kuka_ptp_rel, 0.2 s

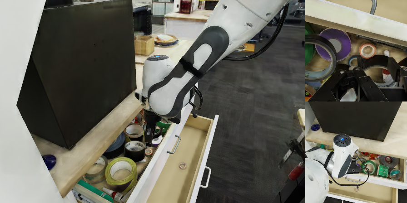R joints 4 56 -2 -94 12 153 -22, 665 35 -69, 4 8 -100, -24 97 7, 46. Camera 446 483 467, 35 -75 -57, -91 -42 0

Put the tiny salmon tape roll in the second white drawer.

PTP_REL {A1 -0.06, A2 0.84, A3 0.05, A4 0.57, A5 0.06, A6 0.28, A7 -0.11}
GRIP(45.2)
